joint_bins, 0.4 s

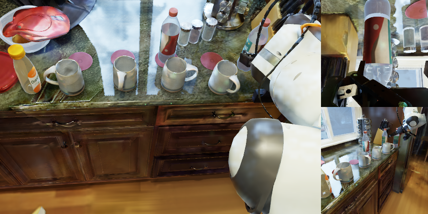R joints -14 6 3 -121 113 162 -125, 682 -136 379, 85 12 -52, -14 99 -1, 88. Camera -27 197 1091, 54 -4 -84, 7 -99 9

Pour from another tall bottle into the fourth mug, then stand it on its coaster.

127 131 127 132 123 129 131 255
